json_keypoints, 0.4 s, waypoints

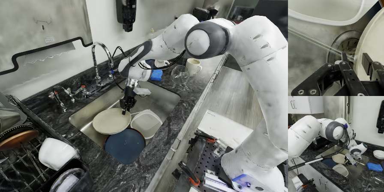R 619 18 -119, -16 53 -84, 14 85 51, 30. Camera 214 455 542, 41 -64 -66, -81 -59 7
{"arm": {"points": [637.9, -45.3, -19.0, 615.3, -3.6, -132.1, 622.4, 39.2, -106.5]}}

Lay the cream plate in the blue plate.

{"arm": {"points": [640.4, -47.7, -18.5, 618.1, -5.1, -131.3, 625.2, 37.2, -105.5]}}
